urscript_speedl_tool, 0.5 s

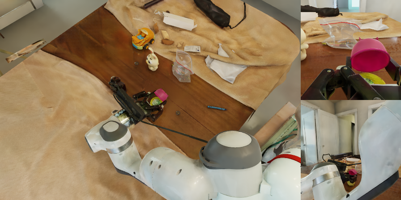R 23 829 436, 74 19 64, 66 0 -75, 59. Camera 896, -2 89 46, 100 2 0

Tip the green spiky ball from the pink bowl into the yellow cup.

speedl(in_tool([0.000, 0.000, 0.001, 0.00, 0.00, 0.00]), a=5)
rq_move(201)
